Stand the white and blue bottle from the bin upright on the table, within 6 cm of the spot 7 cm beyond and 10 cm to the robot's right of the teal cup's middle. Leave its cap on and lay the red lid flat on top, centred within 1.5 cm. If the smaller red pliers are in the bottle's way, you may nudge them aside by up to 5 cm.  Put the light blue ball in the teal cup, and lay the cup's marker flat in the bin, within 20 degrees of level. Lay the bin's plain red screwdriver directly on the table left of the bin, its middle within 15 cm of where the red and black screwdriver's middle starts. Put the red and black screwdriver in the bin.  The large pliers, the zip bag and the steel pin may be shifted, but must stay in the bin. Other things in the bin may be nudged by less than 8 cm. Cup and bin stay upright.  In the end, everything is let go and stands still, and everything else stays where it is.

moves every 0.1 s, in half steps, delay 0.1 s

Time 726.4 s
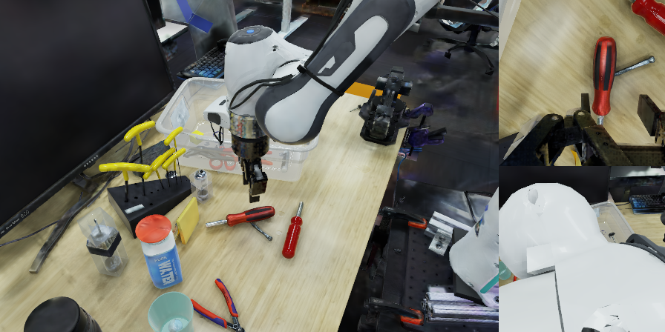C542 R502651399500600500526500404051e589512374

hold
R500524502
R501546502
R501568502
R503584503
R501586504
R499580506
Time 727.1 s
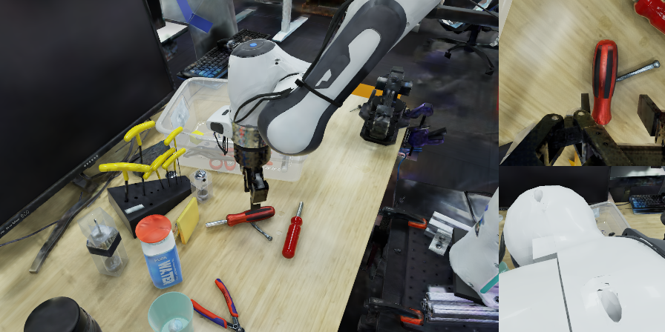C542 R503660398500600499526499403051e586514376

R498568508
R496556509
R495546511
R495540513
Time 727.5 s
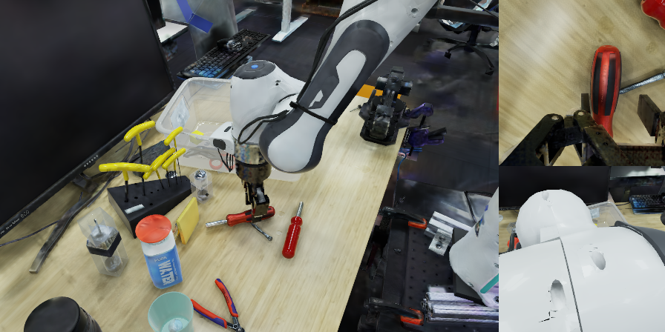C542 R503667397500600498526498404051e581518379

R493530513
R493524513
R491518512
R491514512
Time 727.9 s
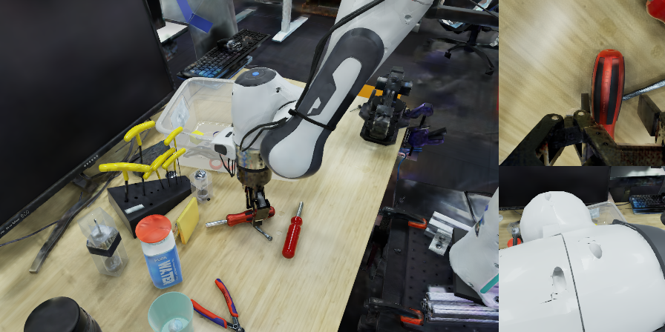C542 R503670398500600498526498404051e579519380

R491512512
R491512512
R492512508504502499460
R493512504502502499460
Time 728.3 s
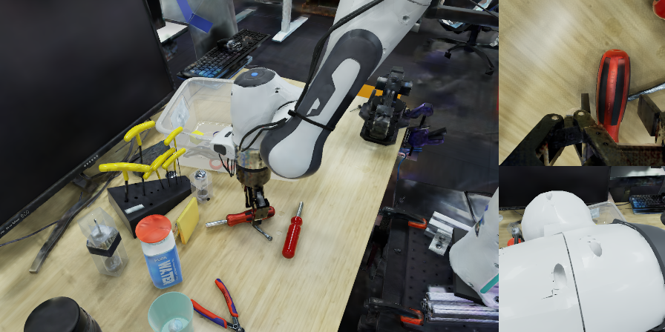C542 R503670399500600499527499404047e578519380

R494508499502502499460
R497502497500502500463
R499500496500502500470
R503500497500500500470
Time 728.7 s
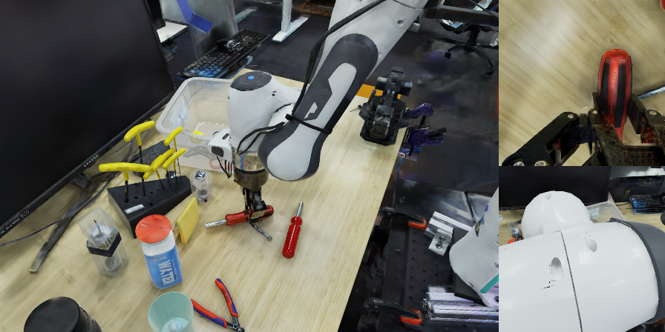C542 R502671399500600500526500403030e577520380

R502500499500500500470
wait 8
R502472499
R502444499500502500490
R502396499500508500490
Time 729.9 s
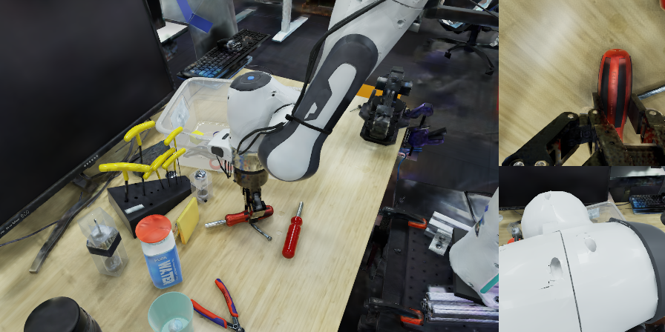C542 R502671399500600500526500403030e579519379

R505350497500512500490
R507308496498518500490
R510282494498520500490
R510282519498524500490
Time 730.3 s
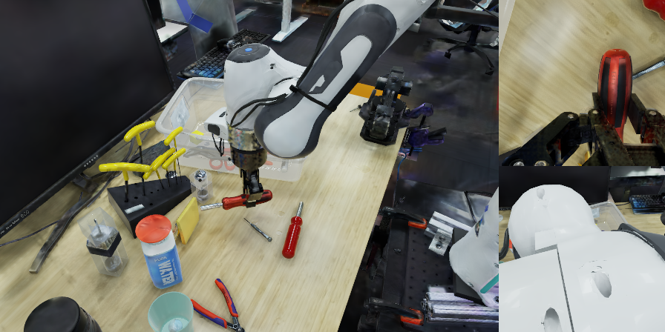C542 R500652401500600501519501402030e588513375

R510292545498526500490
R508344598498528500490
R503390643496528499490
R498442674495528497490
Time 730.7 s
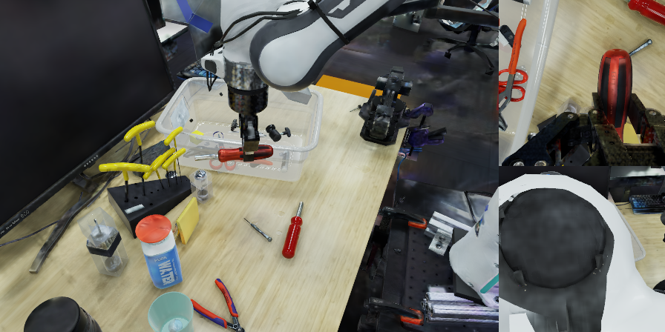C542 R500626411498600502506503400030e600509372

R493474687495524497490
R484492691495520497490
R476500691495518497490
R472508689493516496490
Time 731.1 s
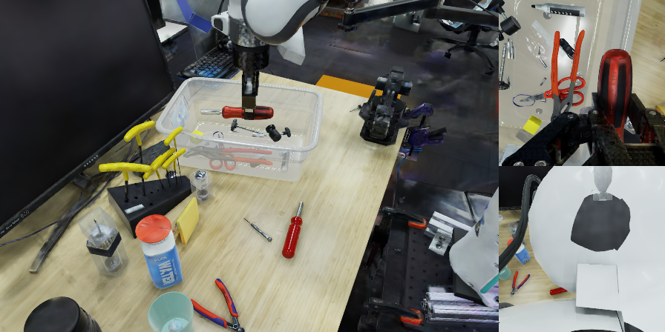C542 R501623440499600503490503400030e595511379

R470512688493516496490
R470552661492512498490
R472592637492510500490
R476634585492504500490
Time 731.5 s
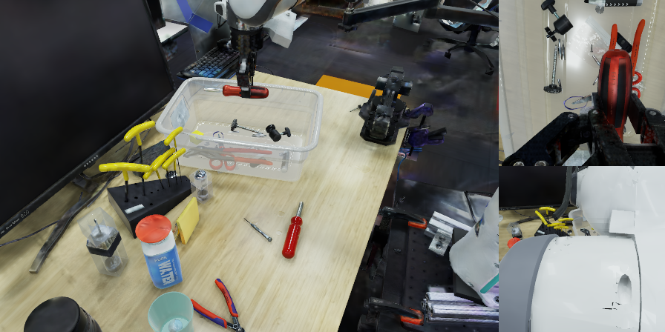C542 R500630465501600503480503402030e584520391

R476658550494498501490
R478648524495496503490
R478628513495496503490
R479596510497496505490
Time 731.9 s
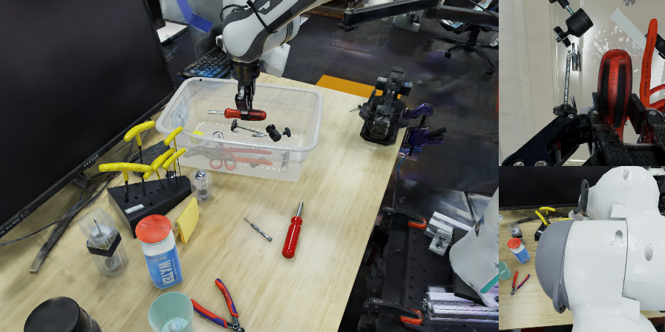C542 R499656470503600502479502402030e575530399

R480572508496496507490
R480550508496496507490
R480538506496496507490
R482528506497496505490
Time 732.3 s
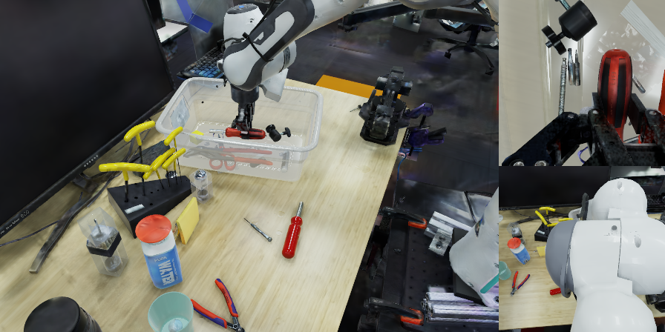C542 R499668470503600502479502402030e570536403

R482522506497496505490
R482510506497496505490
R482500506497496505490
R485500505495496505490
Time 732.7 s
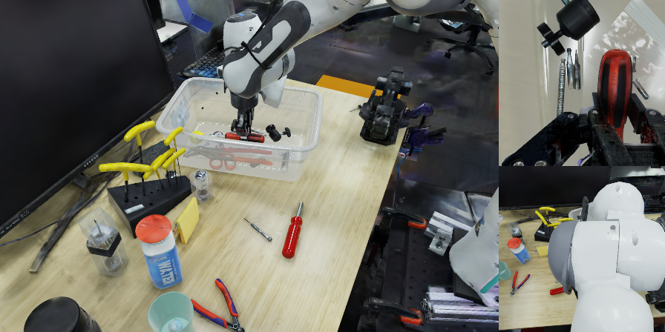C542 R498671471503600502479503402030e569538404

R487500503495496505490
R487498503495496505514
R487498501495496505514
R489498502495496505514
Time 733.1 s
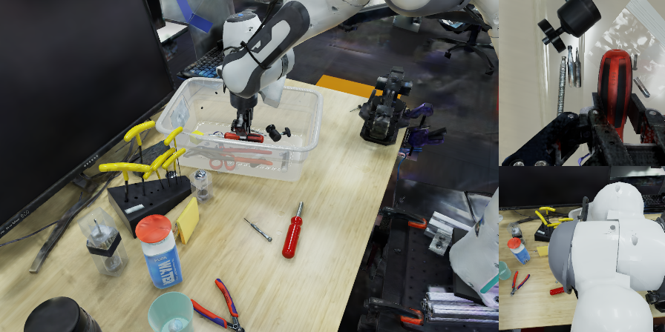C542 R497671471502600502480502402037e569538404

R493498503497498503507
R499496504
R501496502
R502496499
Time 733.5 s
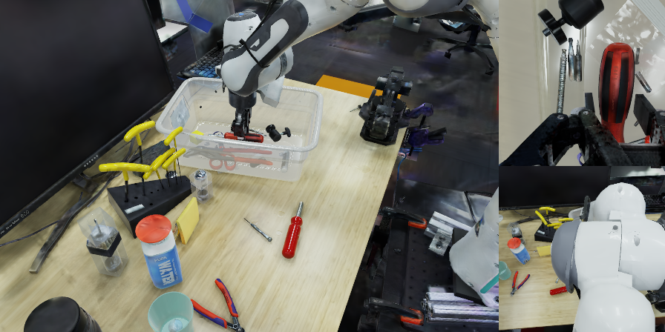C542 R496671472500600501481500402044e569539405

R503498497
R503498497
R503498497
R503498497
R503498497
R503498497
R503498497
R503498497
R503474497
R503448497
R503412497
R503382497
